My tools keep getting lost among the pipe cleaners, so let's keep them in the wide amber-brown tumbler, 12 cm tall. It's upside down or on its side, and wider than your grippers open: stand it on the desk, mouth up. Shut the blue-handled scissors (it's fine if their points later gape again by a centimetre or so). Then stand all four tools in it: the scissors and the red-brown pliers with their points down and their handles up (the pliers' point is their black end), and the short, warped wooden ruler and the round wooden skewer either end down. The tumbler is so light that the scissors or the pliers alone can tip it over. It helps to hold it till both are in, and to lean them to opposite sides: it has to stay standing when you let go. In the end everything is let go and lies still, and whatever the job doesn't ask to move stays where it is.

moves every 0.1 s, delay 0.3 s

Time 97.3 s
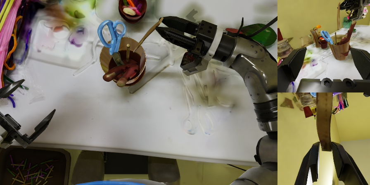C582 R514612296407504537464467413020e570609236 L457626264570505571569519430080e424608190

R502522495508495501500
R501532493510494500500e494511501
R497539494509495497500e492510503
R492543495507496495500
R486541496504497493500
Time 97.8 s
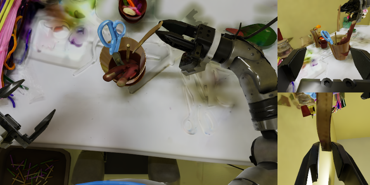C582 R514615295406499533469472409020e569612236 L457626264570505571569519430080e424608190

R484541497502498491500
R484537498500499491500
R484535498500499491500
R487527498500500492500
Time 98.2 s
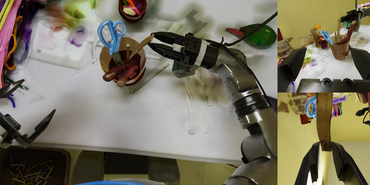C582 R511628294404501529471481406019e566615238 L457626264570505571569519430080e424608190

R490522498500500493500
R493515498499499495500
R495511498499499496500
R497507498
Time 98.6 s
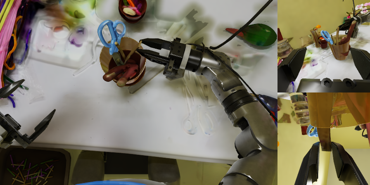C582 R506638294405510529470484406019e563616241 L457626264570505571569519430080e424608190

R498505498
R498502498500499499517
R498502498501499499517e500496503
R498502498500499499510
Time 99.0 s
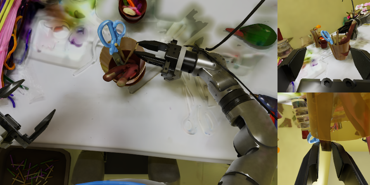C582 R505641294405513529469484406019e562616242 L457626264570505571569519430080e424608190

R499501499
R501502499
hold
hold
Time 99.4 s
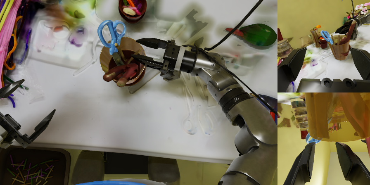C582 R504641293405514528470485406035e562615243 L457626264570505571569519430080e424608190

hold
hold
hold
hold
